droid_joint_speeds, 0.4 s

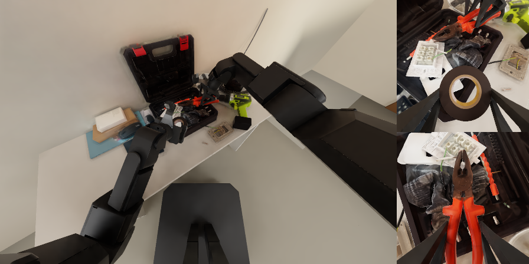R joints -63 5 52 -36 -32 77 43, 646 9 85, -10 52 -85, 98 18 0, 46. L joints -2 -12 -18 125 12 2 -70, 470 111 106, 69 -30 -66, -39 -92 1, 71. Torso joints 80. Base. Camera 216 25 502, 50 0 -87, 0 -100 0

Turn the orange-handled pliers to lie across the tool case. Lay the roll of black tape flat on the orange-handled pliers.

[-0.16, -0.10, 0.33, 0.27, 0.35, 0.06, -0.70, 0.98, 0.00, 0.00, 0.02, 0.00, 0.00, -0.01, 0.00, 0.70, 0.000, 0.000, 0.000, 0.005]
